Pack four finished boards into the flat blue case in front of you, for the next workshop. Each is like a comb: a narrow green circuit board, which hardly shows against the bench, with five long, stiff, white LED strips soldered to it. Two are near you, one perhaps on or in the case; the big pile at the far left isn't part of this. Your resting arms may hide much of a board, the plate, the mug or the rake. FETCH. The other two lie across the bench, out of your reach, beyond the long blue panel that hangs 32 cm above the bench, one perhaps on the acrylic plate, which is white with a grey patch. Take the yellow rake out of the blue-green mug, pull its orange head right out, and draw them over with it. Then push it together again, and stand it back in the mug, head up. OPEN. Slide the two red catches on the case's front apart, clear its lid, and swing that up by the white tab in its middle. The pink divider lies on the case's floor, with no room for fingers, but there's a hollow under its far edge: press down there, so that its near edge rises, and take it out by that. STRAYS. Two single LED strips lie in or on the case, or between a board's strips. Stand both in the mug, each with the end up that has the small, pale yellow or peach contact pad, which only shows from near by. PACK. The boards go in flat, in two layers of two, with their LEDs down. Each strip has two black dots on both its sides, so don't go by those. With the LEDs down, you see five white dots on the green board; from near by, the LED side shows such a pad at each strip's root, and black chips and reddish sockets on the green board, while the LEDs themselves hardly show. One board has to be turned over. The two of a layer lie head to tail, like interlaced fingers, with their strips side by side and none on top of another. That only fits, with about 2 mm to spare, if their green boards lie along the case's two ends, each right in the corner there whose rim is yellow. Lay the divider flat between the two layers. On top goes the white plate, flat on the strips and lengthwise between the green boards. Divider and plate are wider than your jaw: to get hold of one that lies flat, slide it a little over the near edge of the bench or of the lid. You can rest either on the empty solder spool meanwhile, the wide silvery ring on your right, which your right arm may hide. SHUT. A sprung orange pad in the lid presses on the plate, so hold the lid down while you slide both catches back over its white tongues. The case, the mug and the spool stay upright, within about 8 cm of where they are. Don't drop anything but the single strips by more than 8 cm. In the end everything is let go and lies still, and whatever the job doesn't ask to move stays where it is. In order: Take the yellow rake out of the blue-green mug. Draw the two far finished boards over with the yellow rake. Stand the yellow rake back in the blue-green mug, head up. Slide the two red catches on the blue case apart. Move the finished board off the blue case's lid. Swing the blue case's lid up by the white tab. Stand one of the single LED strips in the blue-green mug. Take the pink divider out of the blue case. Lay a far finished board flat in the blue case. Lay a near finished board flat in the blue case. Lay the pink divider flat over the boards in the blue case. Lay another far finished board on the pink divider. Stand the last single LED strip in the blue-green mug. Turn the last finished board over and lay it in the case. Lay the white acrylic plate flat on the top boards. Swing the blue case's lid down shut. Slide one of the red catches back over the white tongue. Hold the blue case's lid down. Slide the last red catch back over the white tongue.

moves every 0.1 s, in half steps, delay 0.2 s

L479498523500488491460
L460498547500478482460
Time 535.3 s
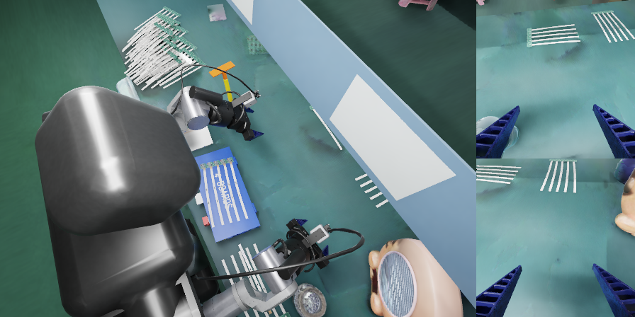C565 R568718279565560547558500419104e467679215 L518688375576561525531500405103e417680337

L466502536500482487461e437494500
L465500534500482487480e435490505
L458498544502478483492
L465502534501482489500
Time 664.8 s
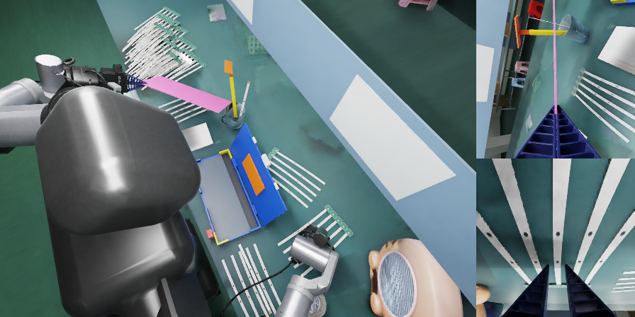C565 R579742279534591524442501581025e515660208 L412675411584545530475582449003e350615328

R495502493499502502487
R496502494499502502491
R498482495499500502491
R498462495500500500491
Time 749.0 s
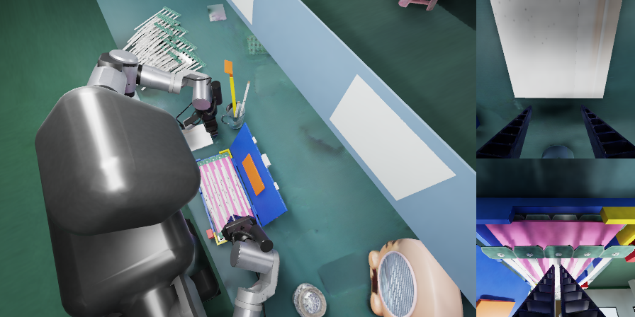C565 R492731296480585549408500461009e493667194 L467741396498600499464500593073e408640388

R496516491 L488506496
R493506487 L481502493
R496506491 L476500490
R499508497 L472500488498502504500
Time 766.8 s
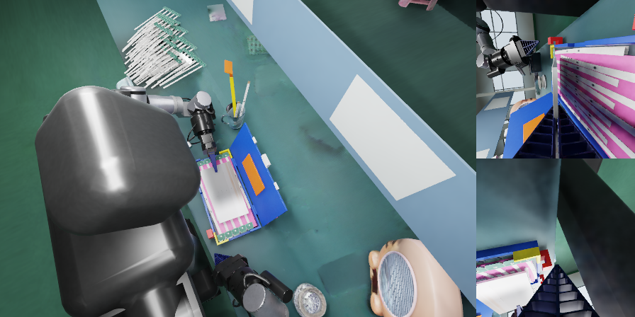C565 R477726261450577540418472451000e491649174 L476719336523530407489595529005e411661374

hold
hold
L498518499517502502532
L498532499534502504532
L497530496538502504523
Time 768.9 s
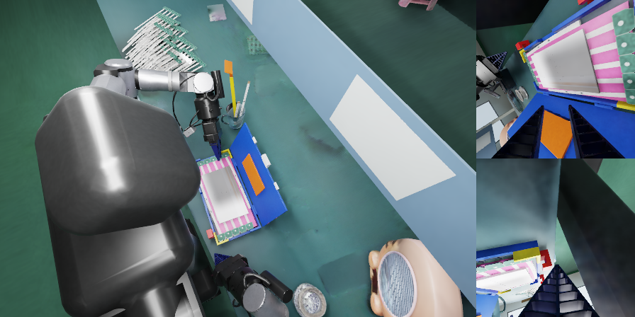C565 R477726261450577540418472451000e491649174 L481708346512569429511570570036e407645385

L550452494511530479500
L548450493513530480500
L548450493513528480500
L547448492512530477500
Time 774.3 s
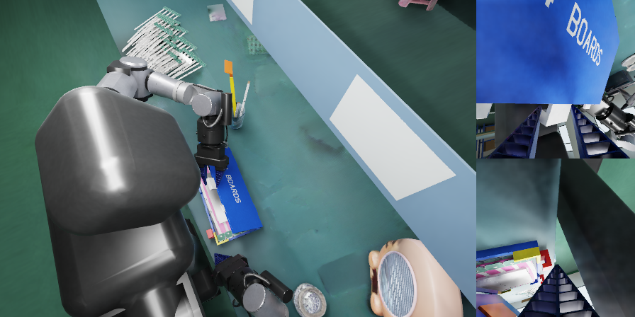C565 R477726261450577540418472451000e491649174 L474700316499574433592474470043e415645387

L471538487497526476500
L471540487497524474500
L475544487500522473500
L475546487501520471500
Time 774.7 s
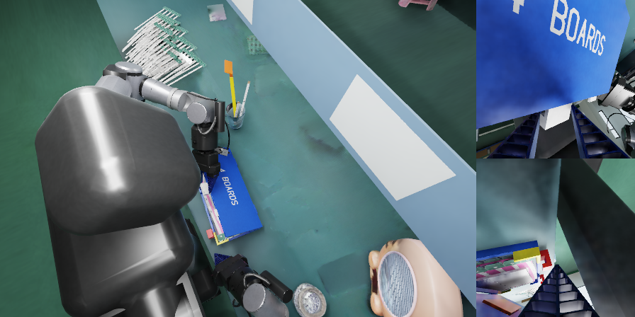C565 R477726261450577540418472451000e491649174 L469708314501573431577456454043e409648384

L477548488502518470500e456518476
L477552488505514469500e451518473
L480550495506512467500
L480546499507510468500
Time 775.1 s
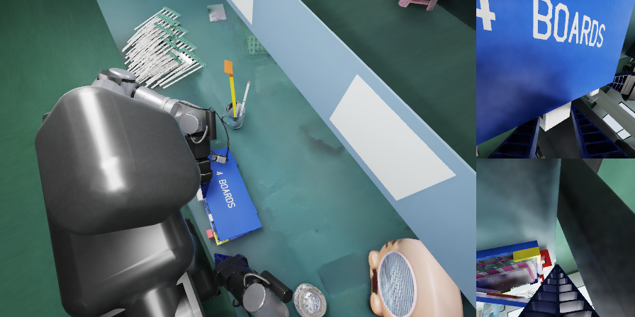C565 R477726261450577540418472451000e491649174 L464718312507574433557441442043e402651380

L481544506508506471500
L483536507506504474500
L487530509505500480500
L491526509504500488500
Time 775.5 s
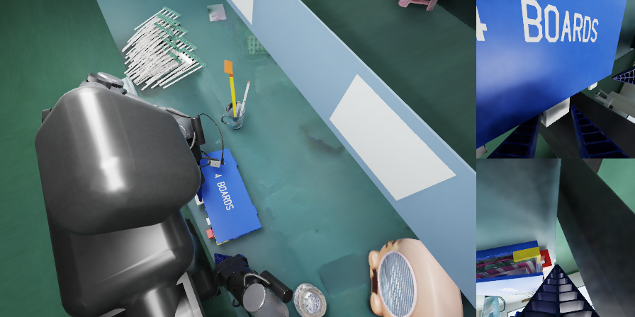C565 R477726261450577540418472451000e491649174 L461727312521574436536433435043e392651376

L494522508503500495500
L495518504502498496500
L495516502502500496500
L495516502
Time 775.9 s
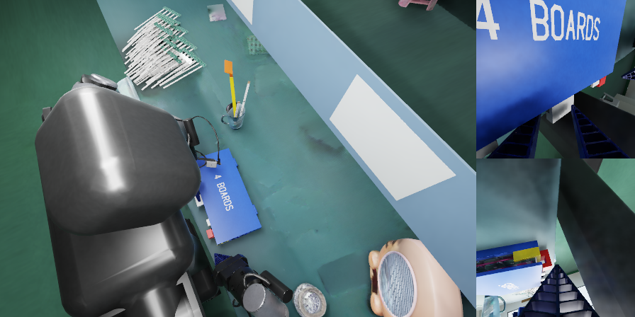C565 R477726261450577540418472451000e491649174 L460732313527573437530432433043e387650374

L496516503
L497516501
L499516502
L499512502
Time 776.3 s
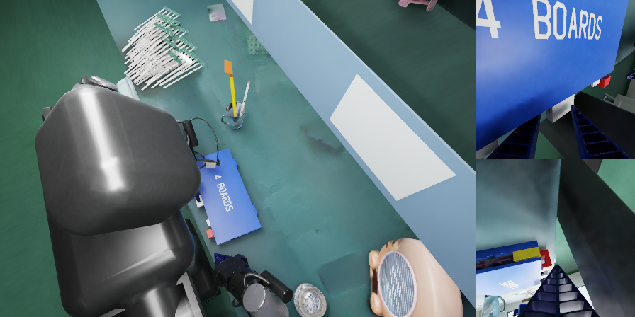C565 R477726261450577540418472451000e491649174 L459734313528573438529432433043e387651373

L497508505
L497506505
L497506505
L497506505
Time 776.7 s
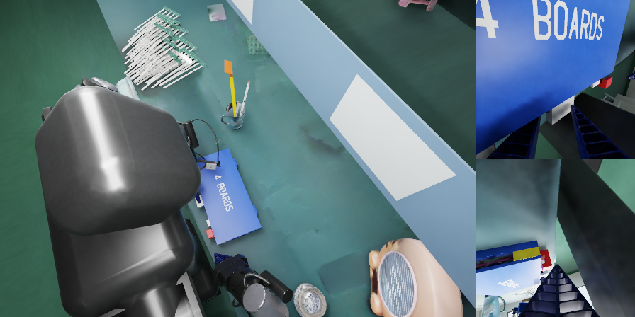C565 R477726261450577540418472451000e491650174 L460735313528573437528431433042e387652372

L497506505
L497506505
L497504505
L497504505
L497504505
L497504505
L497504505
L497504505
L497504505
R491512527 L497504505
R483524552 L497504505
R476526560 L497504505
R481522551 L497504505
R481518546 L497504505
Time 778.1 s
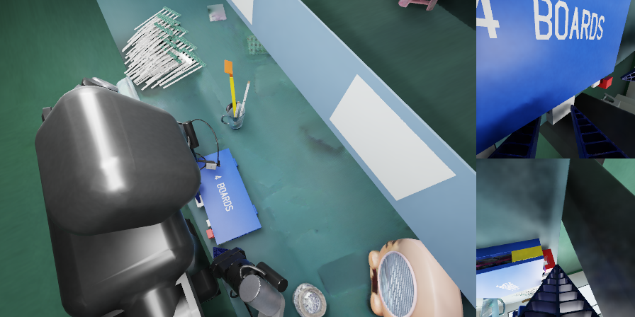C565 R475729268450577541417473451000e490655179 L460735313528573437529431433042e387652372

R484510541 L497504505
R485504537 L497504505
R487500534 L497504505
R487500534 L497504505
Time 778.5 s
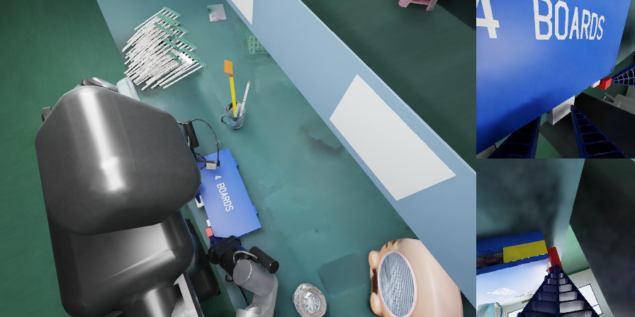C565 R472732278450577540417472451000e490662186 L460735313528573437529431433042e387652372

R488498528 L497504505
R491498522 L497504505
R494500512 L497504505
R497500505 L497504505
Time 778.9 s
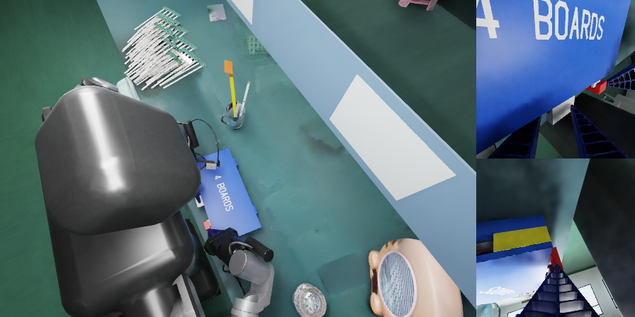C565 R470732284450577540417472451000e490665190 L460735313528573437529431433042e387652372

R512494490 L497504505
R523486480 L497504505
R544492489 L497504505
R553500502 L497504505
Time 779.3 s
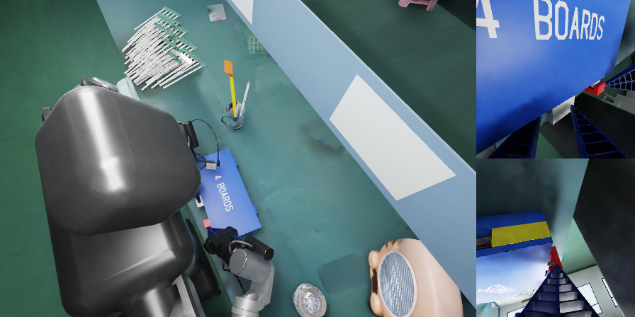C565 R470731284450576541418472451000e491665191 L460735313528573437529431433042e387652372

R537508503e506508514 L497504505
R513512500e494510508 L497504505
R498510499 L497504505
R501508498 L497504505
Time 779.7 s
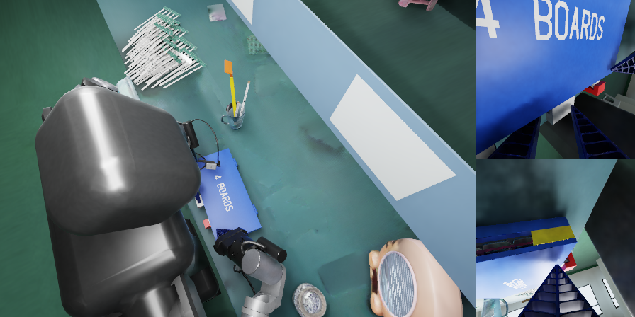C565 R478731283450577541418473450000e494665191 L460735313528573437529431433042e387652372

R500506500 L488482523
R499508497 L481462542
R500508496 L479450550
R500508496 L488464528
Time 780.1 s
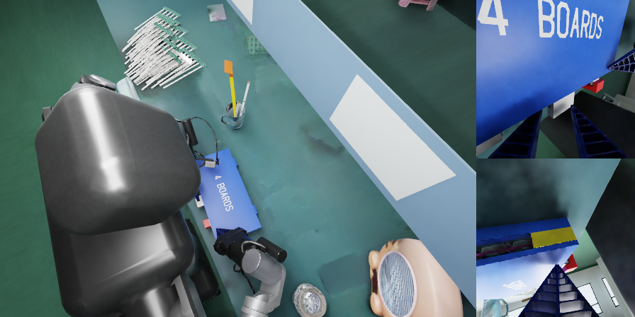C565 R478732284450576541418472450000e493665192 L458733316528573438529432433041e386649374

R500508496 L490474533
R500508496 L484474548
R500508496 L481476564
R500508496 L487486538
